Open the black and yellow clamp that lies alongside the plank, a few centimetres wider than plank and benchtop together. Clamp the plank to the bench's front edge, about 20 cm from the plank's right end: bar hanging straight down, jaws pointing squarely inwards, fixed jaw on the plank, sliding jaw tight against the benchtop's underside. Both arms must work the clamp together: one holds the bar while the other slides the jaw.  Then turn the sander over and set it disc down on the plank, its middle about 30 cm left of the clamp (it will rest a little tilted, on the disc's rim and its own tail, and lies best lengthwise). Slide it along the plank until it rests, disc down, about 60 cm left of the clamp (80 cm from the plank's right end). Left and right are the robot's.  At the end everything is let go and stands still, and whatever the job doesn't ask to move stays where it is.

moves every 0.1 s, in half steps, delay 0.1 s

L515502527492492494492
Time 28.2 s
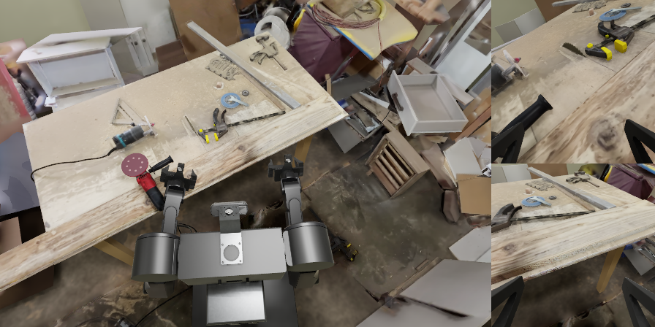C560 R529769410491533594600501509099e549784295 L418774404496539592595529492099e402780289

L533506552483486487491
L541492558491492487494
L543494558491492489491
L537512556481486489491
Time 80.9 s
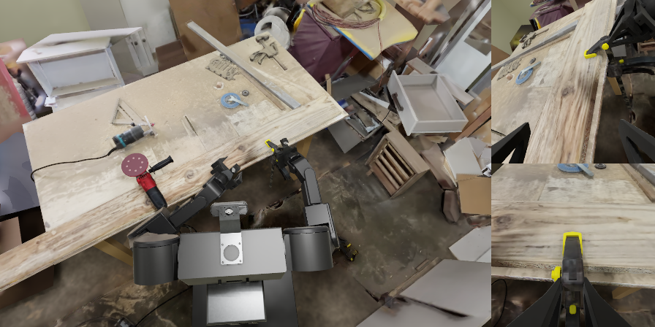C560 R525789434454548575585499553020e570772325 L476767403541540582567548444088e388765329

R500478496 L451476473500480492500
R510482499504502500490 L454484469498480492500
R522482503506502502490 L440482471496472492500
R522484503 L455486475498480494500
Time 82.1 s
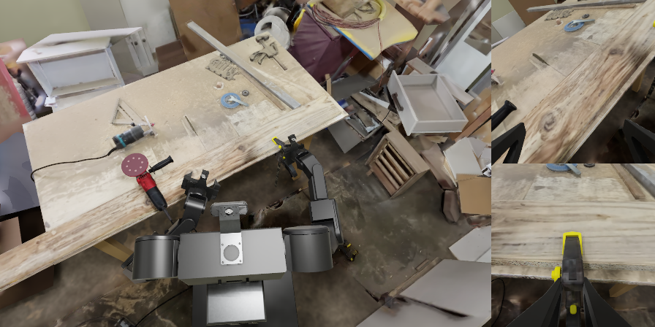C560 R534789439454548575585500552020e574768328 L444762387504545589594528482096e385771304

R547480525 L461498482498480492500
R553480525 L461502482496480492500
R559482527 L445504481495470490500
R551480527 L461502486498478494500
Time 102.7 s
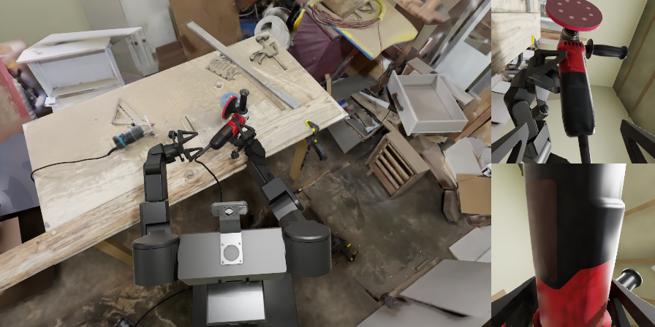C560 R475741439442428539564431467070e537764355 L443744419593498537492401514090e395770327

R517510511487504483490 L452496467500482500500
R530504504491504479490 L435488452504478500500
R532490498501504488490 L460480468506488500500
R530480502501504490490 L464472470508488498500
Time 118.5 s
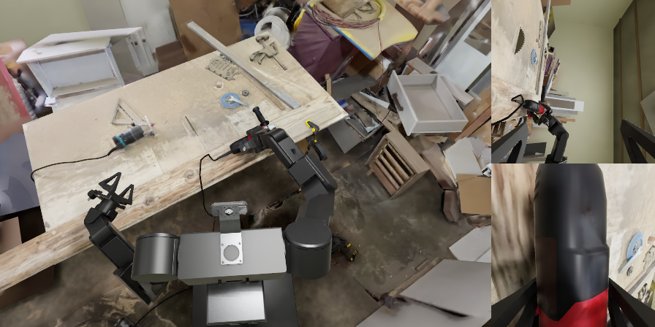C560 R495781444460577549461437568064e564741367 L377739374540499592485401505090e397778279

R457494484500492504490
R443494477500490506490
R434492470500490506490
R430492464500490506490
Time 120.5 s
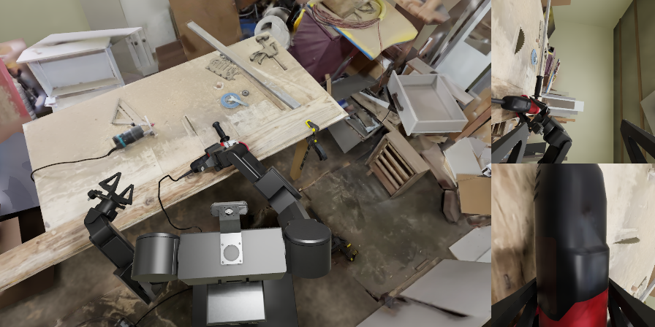C560 R448780420456577546456437564064e533755364 L377739374540499592485401505090e397778279

R427502440500486502490
R437500450500490504490
R443500453498492504490
R441502449498490504490
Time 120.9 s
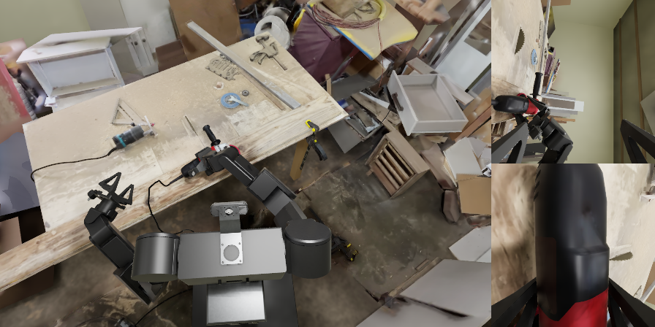C560 R440779415455577546455436562064e527755364 L377739374540499592485401505090e397778279

R443502447496490506490e476502497
R449504449498490504490e480500499
R456506457500488500490
R468496472502494500490
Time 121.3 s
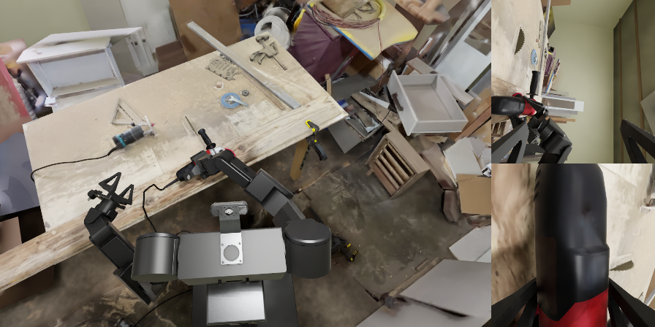C560 R435781411454577544454437563064e525755364 L377739374540499592485401505090e397778279

R473494478
R475494479500494502490
R475494479500494502490
R479496479e497490510
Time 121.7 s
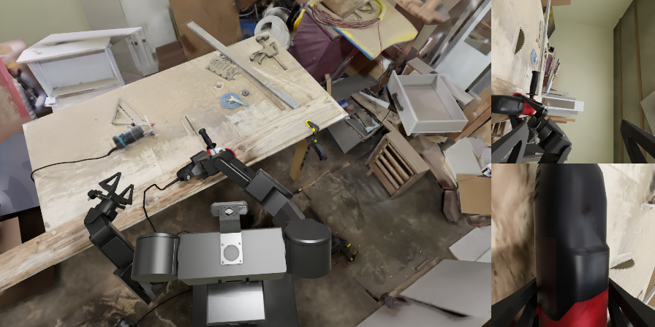C560 R435781412455577545454437563064e525755364 L377739374540499592485401505090e397778279

R483498483500496500490e501488512
R489502483502494496490
R487502481
R485500479500494502490
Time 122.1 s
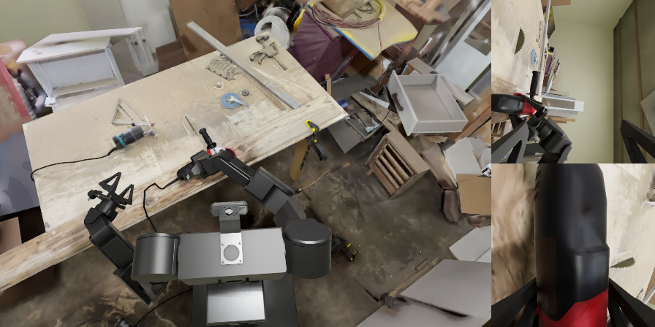C560 R435781412456578546455437563064e526753366 L377739374540499592485401505090e397778279

R483498479500492502490
R483498479500492502490
R485498479500494500490
R483498477500494500490
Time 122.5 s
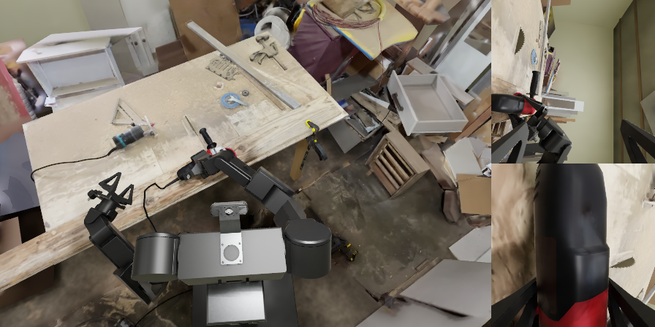C560 R436781413456577545455437563064e526753366 L377739374540499592485401505090e397778279

R483498479500494502490
R483498481500494502490
R485498483
R489498487
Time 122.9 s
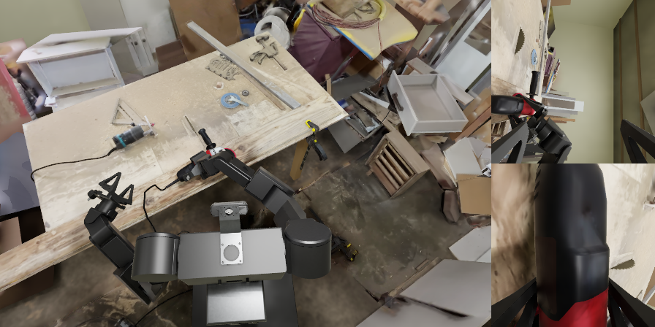C560 R435781411456578545453437562064e526753366 L377739374540499592485401505090e397778279

R490498491
R490498491
R492498494
R496500496
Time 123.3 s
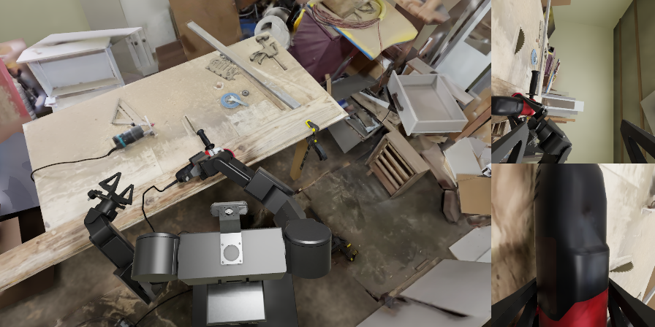C560 R434781410455577544453437562064e525753366 L377739374540499592485401505090e397778279

hold
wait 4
R502504500
R502508500502500496490
R504516498502500494490
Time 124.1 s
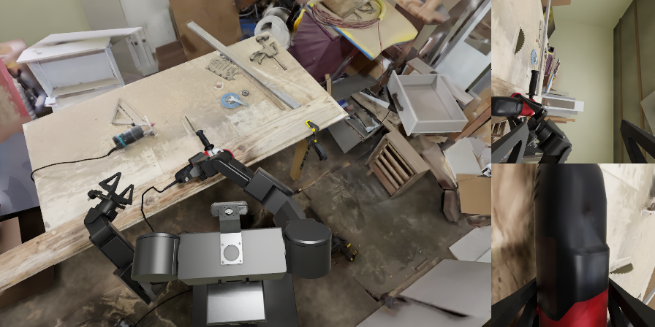C560 R433781410455577544453437562064e525753366 L377739374540499592485401505090e397778279

R506522498500500492490
R512532497498502492490
R518544493495502490490e510496505
R520546493493502490490e514496505
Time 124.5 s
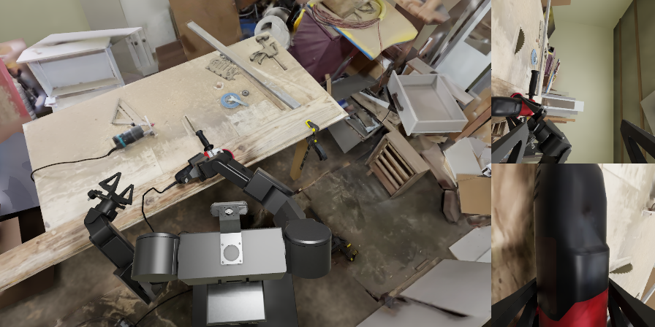C560 R433782409456577546452437561064e525753366 L377739374540499592485401505090e397778279

R524548495493498490490
R524546497495500490490
R524544499495500490490
R518532501496500492490
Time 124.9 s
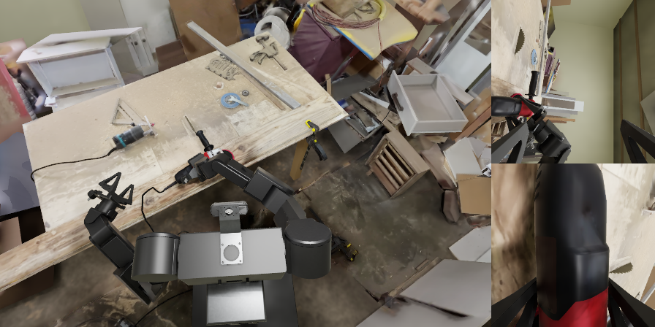C560 R433782409456577546452437561064e525752366 L377739374540499592485401505090e397778279

R514520505498500494490
R510512507500500496490
R508506508e509482515
R508508506500500496531e509482515
R511508511500500496531
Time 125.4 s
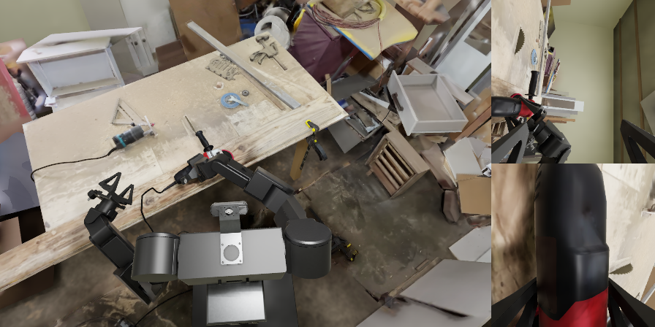C560 R432781408455577545452436561066e525751367 L377739374540499592485401505090e397778279

R517510515500502494526
R526540507495504490507
R526552503493504490500
R526552501493504490500
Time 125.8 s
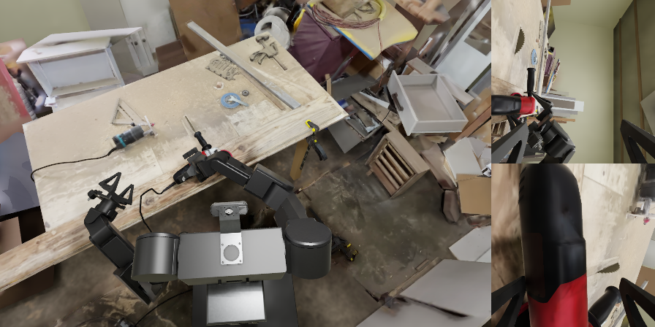C560 R430776410452574548453433558094e525749369 L377739374540499592485401505090e397778279

R526550501493504490500
R535522490492504492500
R540490474494502494500
R540460468
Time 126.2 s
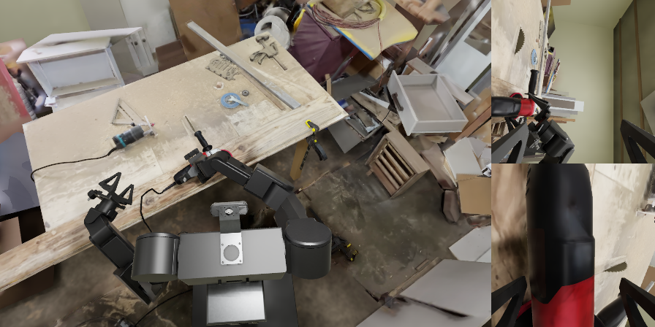C560 R433777408456577546451437560094e526750369 L377739374540499592485401505090e397778279

R546452471
R555450475
R565452478e552504497
R575450484e566492506
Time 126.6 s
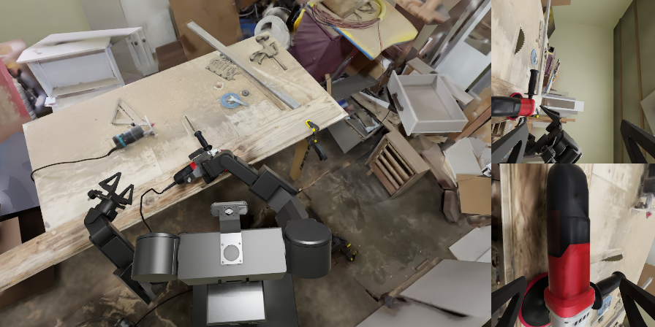C560 R439768403456578545451437560094e529752366 L377739374540499592485401505090e397778279

R588446495506502496500
R586432501508502498500
R582426501508502500500e591440529
R554456503506502500500e567450524
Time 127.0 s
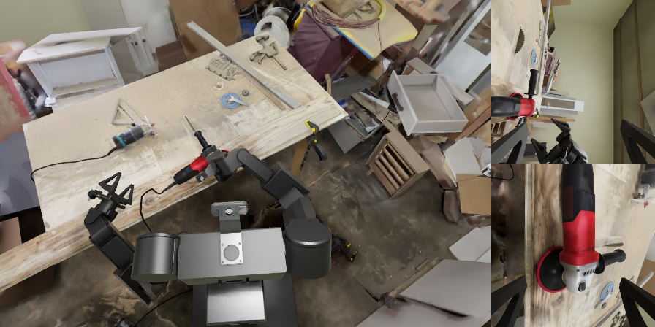C560 R455756398455578543452438562094e542750368 L377739374540499592485401505090e397778279

R532488508508498494500
R506508498
R502510496
R502510496
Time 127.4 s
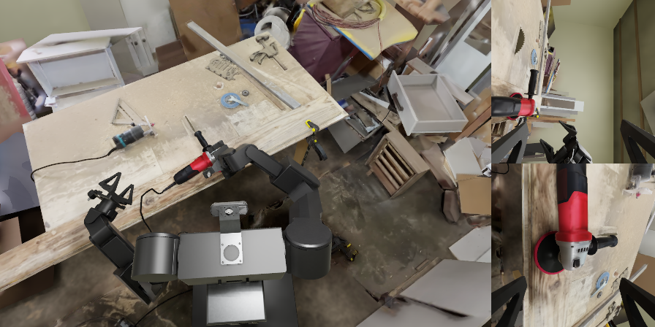C560 R460751400456577547452436560094e549744371 L377739374540499592485401505090e397778279

R502510496
R502510496
R502508496
R502506498
hold
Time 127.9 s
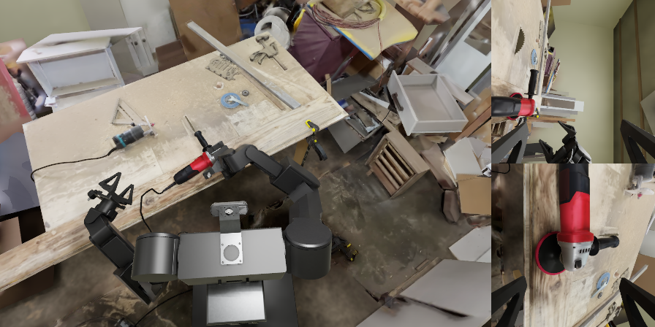C560 R460752400456577546452436560094e549744370 L377739374540499592485401505090e397778279

hold
hold
hold
hold
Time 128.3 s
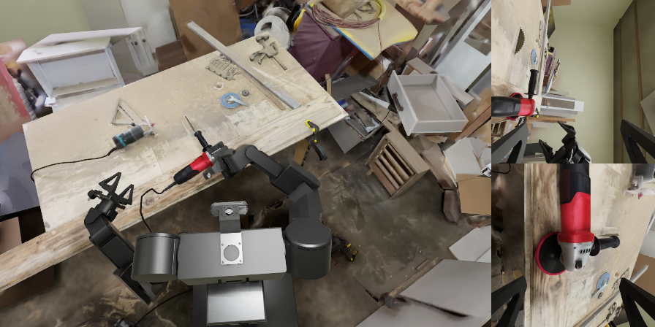C560 R460752400456577546452436560094e549744370 L377739374540499592485401505090e397778279

hold
hold
hold
hold
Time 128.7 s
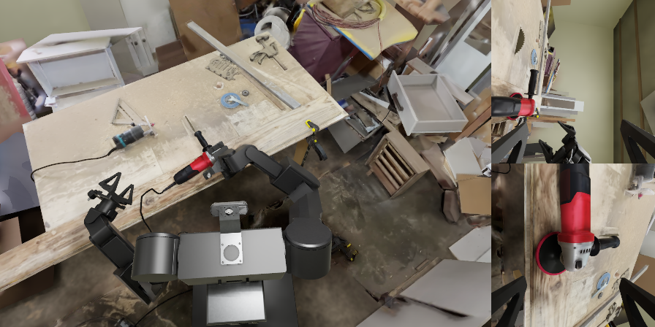C560 R460752400456577546452436560094e549744370 L377739374540499592485401505090e397778279

hold
hold
hold
hold
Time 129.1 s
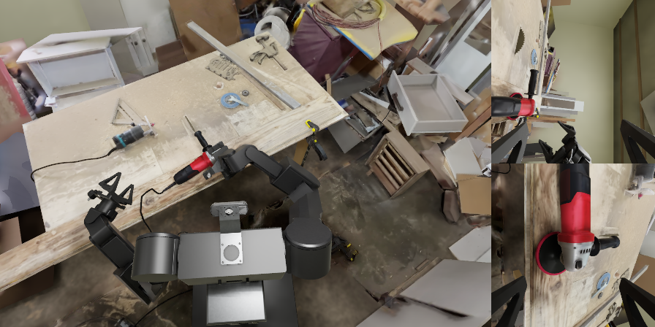C560 R460752400456577546452436560094e549744370 L377739374540499592485401505090e397778279

done
